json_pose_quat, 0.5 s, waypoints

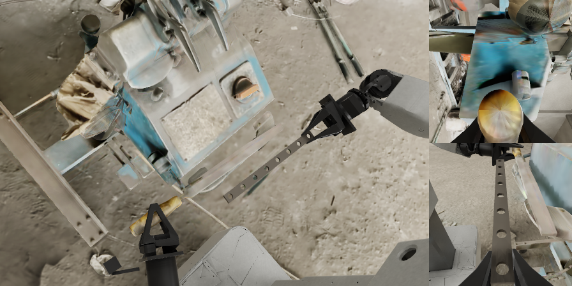R 301 -298 775, 9 95 -31, 100 -9 -1, 19. L 401 85 763, 84 -54 1, 0 2 100, 26. Camera 402 275 1535, 3 -44 -90, -65 -69 32
{"right": {"position": [0.301, -0.298, 0.775], "rotation": [0.399, -0.599, -0.543, -0.433], "gripper": 0.019}, "left": {"position": [0.401, 0.085, 0.763], "rotation": [0.626, 0.615, 0.342, 0.335], "gripper": 0.026}}

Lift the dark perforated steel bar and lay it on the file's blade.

{"right": {"position": [0.301, -0.297, 0.786], "rotation": [0.398, -0.599, -0.543, -0.434], "gripper": 0.000}, "left": {"position": [0.395, 0.089, 0.761], "gripper": 0.050}}
